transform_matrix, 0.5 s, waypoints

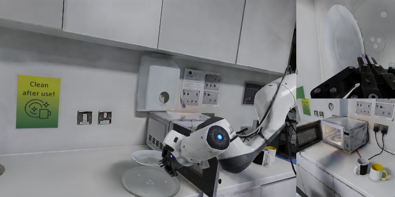R 473 531 133, 80 -5 -60, -60 3 -80, 3. Camera -121 975 474, 86 -50 -10, -49 -87 11
matrix: -0.063 -0.600 0.797 0.473 -0.998 0.033 -0.054 0.531 0.006 -0.799 -0.601 0.133; gripper: 0.003

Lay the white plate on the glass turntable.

matrix: -0.062 -0.589 0.806 0.464 -0.998 0.039 -0.049 0.538 -0.002 -0.808 -0.590 0.065; gripper: 0.000
